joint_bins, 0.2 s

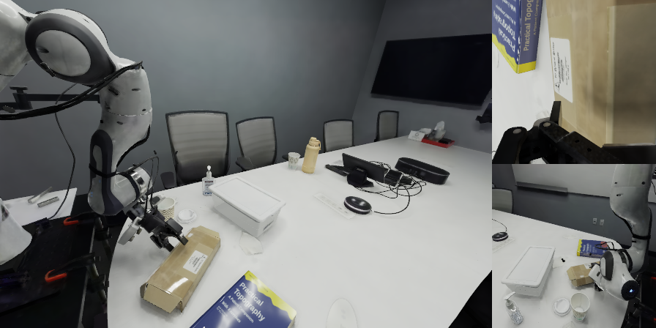R joints -15 47 17 -139 -131 116 85, 440 -76 58, 50 -59 -63, -40 49 -77, 88. Camera 350 -624 648, 48 77 -42, 86 -50 6

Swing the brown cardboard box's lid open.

130 126 129 126 131 122 128 255
